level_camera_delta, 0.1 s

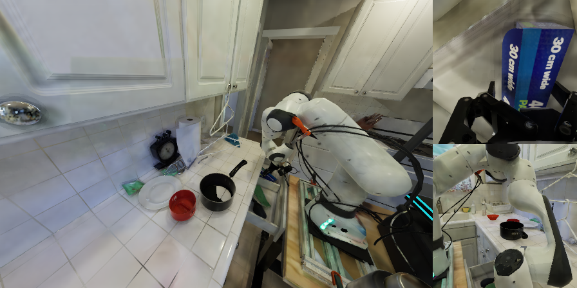R 490 731 758, -10 98 18, -85 1 -52, 88. Camera 584, 4 51 86, 100 -7 0

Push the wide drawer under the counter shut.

R518430481498496499480
